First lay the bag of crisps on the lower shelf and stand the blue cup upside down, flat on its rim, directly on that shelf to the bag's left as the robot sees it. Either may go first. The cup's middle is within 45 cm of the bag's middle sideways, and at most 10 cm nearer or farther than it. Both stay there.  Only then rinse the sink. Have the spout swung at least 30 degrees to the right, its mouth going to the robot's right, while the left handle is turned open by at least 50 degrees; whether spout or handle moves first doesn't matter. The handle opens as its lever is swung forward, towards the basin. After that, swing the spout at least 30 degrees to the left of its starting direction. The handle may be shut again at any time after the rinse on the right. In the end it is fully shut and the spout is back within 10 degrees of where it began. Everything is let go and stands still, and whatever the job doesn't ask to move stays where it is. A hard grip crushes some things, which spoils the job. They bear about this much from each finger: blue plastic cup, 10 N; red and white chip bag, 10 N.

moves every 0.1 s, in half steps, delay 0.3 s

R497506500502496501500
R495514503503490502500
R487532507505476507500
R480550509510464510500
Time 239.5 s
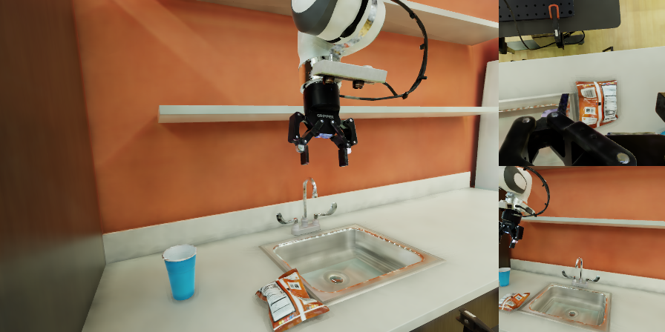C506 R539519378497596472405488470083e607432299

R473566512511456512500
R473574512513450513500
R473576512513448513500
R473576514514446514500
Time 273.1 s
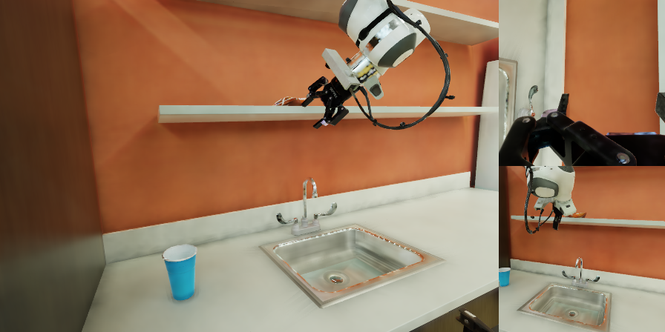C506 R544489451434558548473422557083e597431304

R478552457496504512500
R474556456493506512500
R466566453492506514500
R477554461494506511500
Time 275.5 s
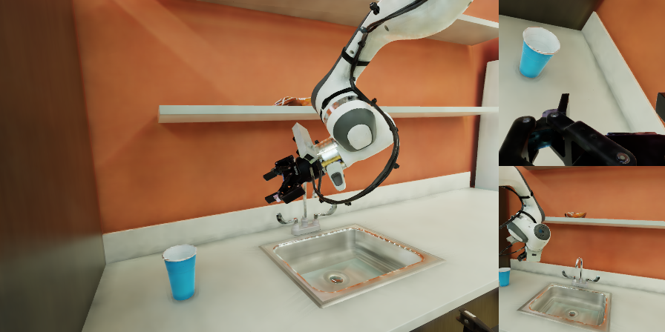C506 R506539422415546525500452588083e593433324

R463570486485506509500
R458574485484506510500
R452580480483506512500
R461568484487506507500
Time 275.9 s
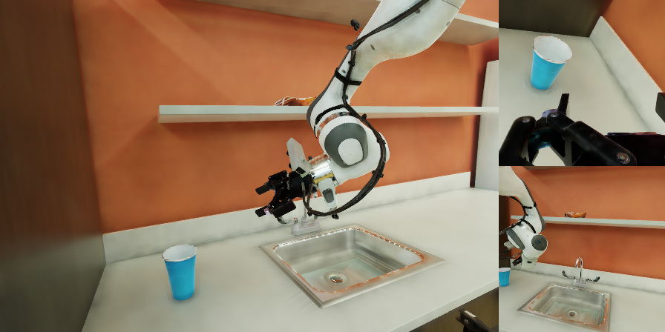C506 R500547419412542522503460592083e591435332

R461574484485506509500
R457576483484506510500
R452584480483508512500
R464572484487506507500
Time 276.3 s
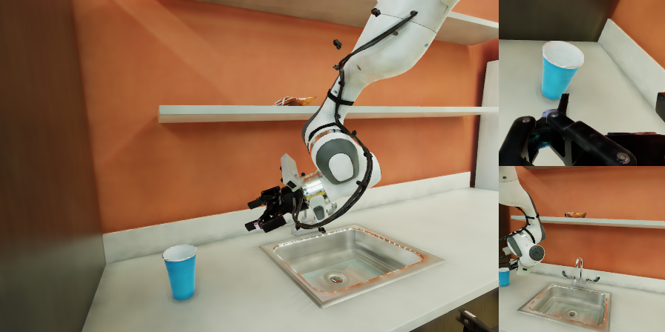C506 R493556415410538518506469595083e589438342

R463578483485506506500
R458580482484506508500
R451586478483508509500
R463574483487508507500
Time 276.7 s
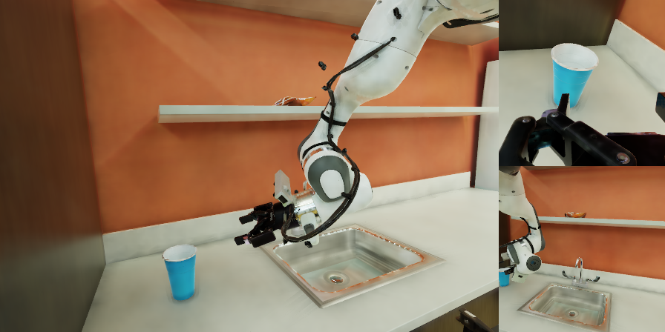C506 R486564412407534516509479597083e586444351

R465574483488506506500
R470568486489506504500
R473564486489506504500
R476560486490506503500
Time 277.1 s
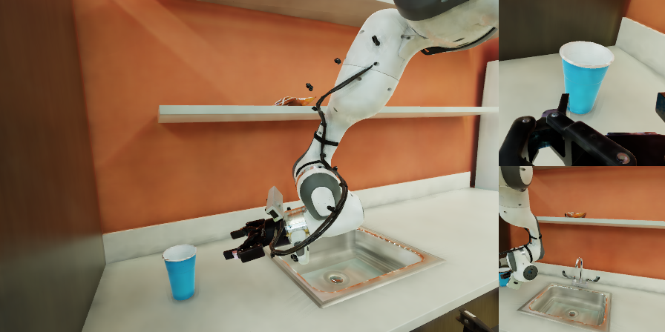C506 R479572408405529513510488599083e582450360

R480556487492506501500
R483550489494506498500
R487542490497506498500
R490538490497506498500
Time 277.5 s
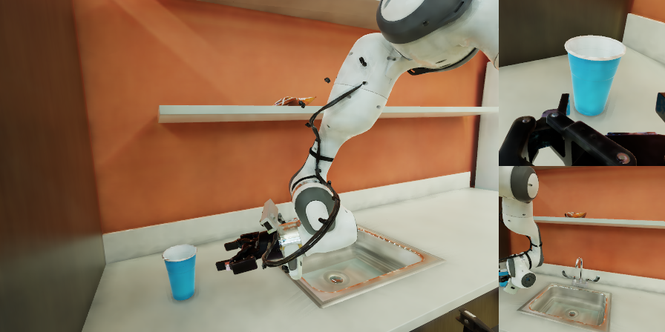C506 R475579406404525512511495599083e580457366

R493536489497506498500
R495536491497504498500
R495538491498504496500
R499534492498504496500
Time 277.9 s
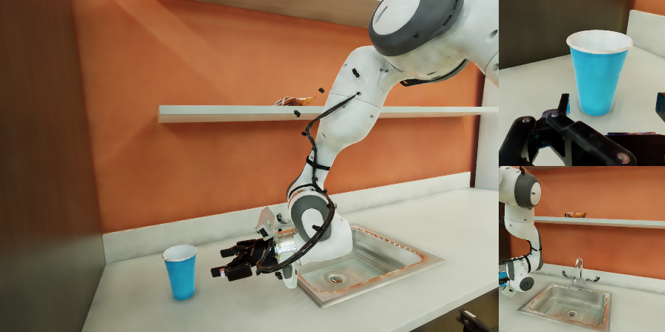C506 R472582406403523512512499599083e578461369

R502528491499504494500
R503524493501504493500
R505522494501504493500
R506520492502504494500
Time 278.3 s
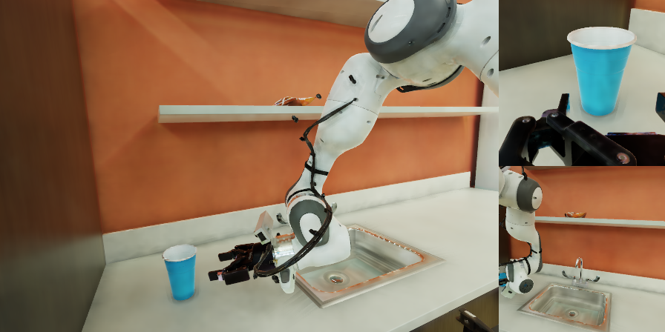C506 R470584405403522512512501599083e578463371

R506522492501504493500
R507520491501504493500
R509518492502502494500
R509512495
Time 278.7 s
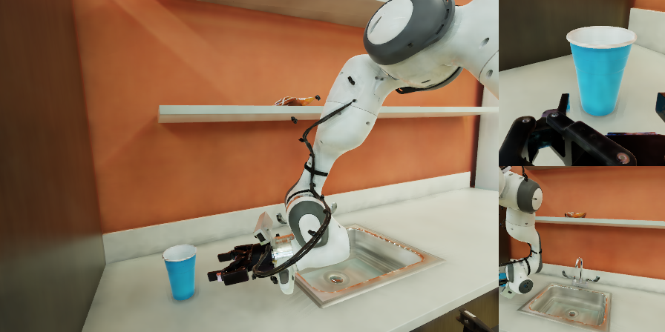C506 R470584405403522512513501599083e577463371

R510506497
R507500501
R504498501
R501496498
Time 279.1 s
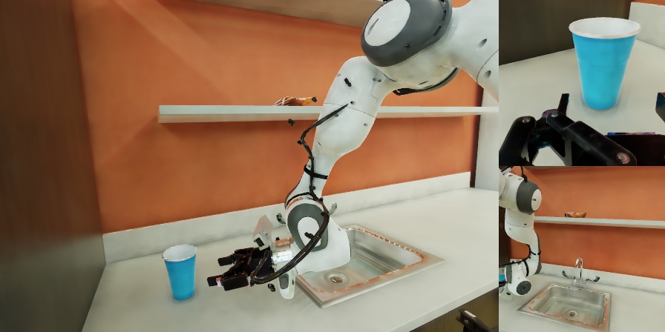C506 R470587404404524513514500599083e576464371

R501494498
R501494498
R500494500
R500494500
R500494500
R501496498
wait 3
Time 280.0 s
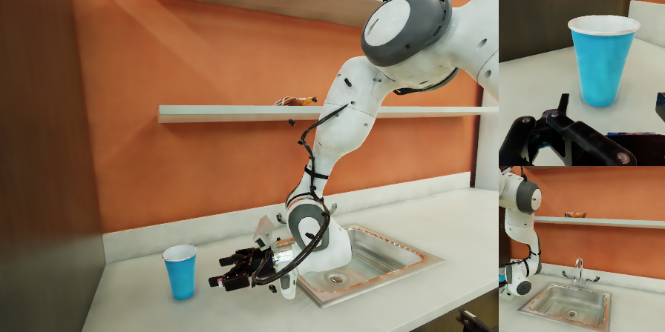C506 R471587404404524514514500599083e576464371

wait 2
R492502501
R485504503
R464510507
R444516509
R425524514
R415532517
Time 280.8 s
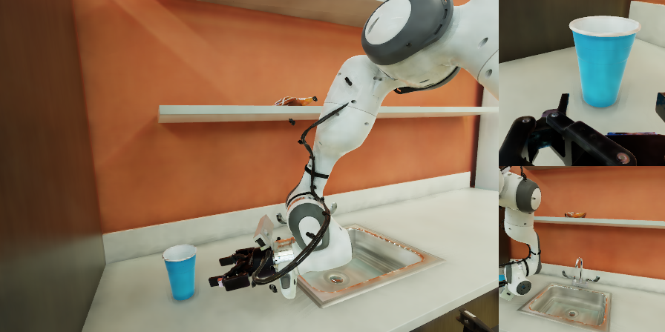C506 R471587404404525514514500599083e576464370

R413540520
R418544522
R433542523
R443540523
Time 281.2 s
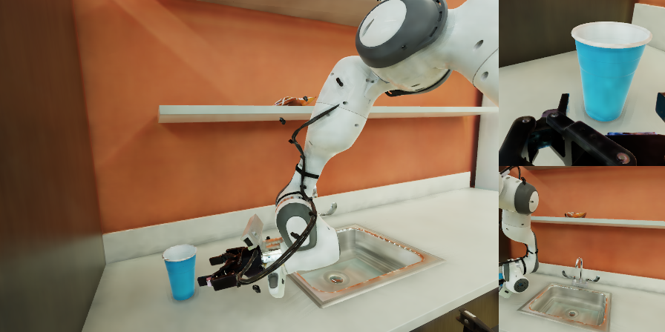C506 R463587404404525513513499599083e572465370

R451536523
R458534520
R462532518
R465530515
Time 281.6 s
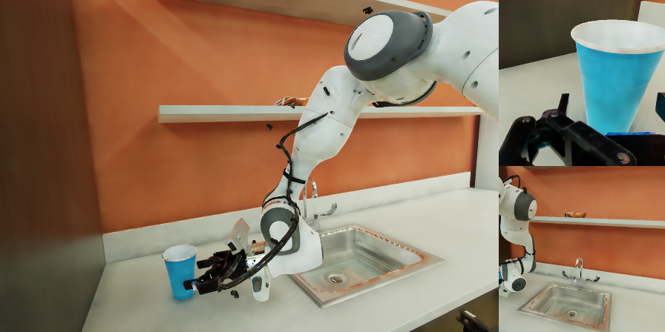C506 R454589405404525513513499599083e568470371

R470528515
R470526515
R473526514
R473526514
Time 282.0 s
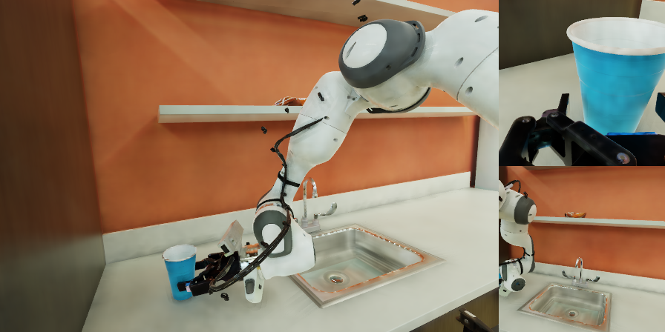C506 R450591406404524513513499599083e565473372

R479526514496502499488
R483524512496502499488
R486522512496504499490
R488522511
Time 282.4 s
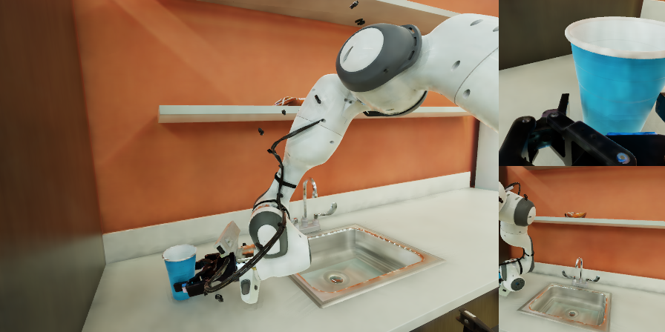C506 R448591407404524513513498599082e564475372

R490522510
R490520510
R491518508
R492514507
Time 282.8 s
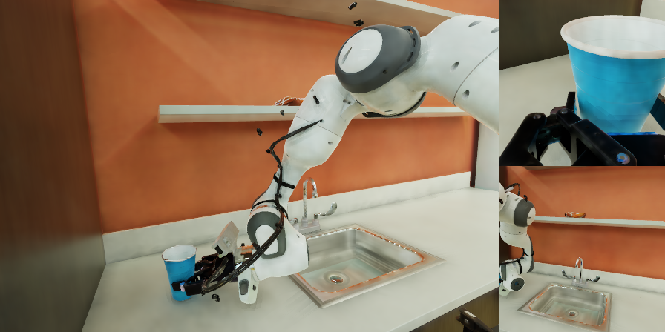C506 R447592407404525514514499599071e564475372

R495508503
R496502502
hold
R501496498
